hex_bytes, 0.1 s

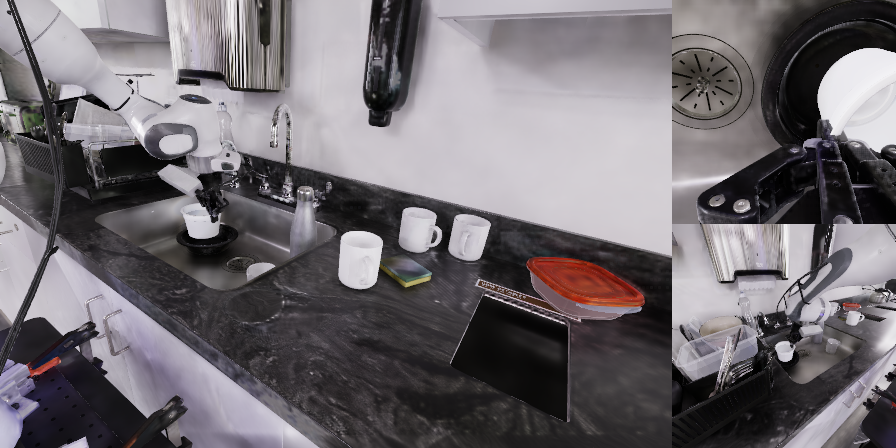R -329 377 895, -2 97 25, -82 -16 56, 3. Camera 490, 3 38 92, 100 -8 0

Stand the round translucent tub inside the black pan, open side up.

8127F684E800800800FFF
